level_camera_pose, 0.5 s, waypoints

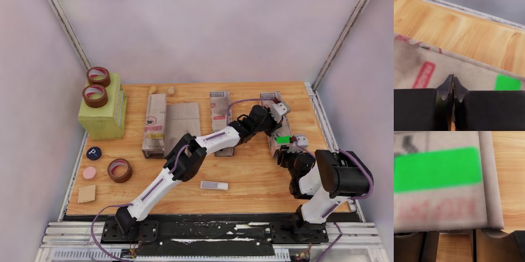R 359 921 499, -1 34 94, 100 -1 2, 34. L 338 838 584, 89 26 38, 39 1 -92, 0. Camera 951, -2 83 55, 100 2 0
R590730375499534594600499502034 L585710396589526538539501408000

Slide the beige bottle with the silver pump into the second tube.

R589731373497533594600500503049 L584713395588531536539499408000
